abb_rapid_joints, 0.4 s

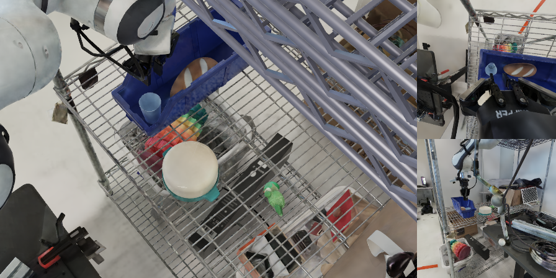R joints 30 50 -8 -72 10 117 99, 659 310 154, -10 1 -99, 98 19 -10, 32. Camera 357 -274 1140, 28 35 -89, 79 -61 0
MoveAbsJ [29.7,50.3,-7.6,-72.5,9.5,116.5,99.1], vmax, fine, tool0;
g_MoveTo 32.2;

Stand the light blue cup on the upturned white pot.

MoveAbsJ [29.8,52.8,-8.1,-68.7,8.2,114.6,100.6], vmax, fine, tool0;
g_MoveTo 32.1;
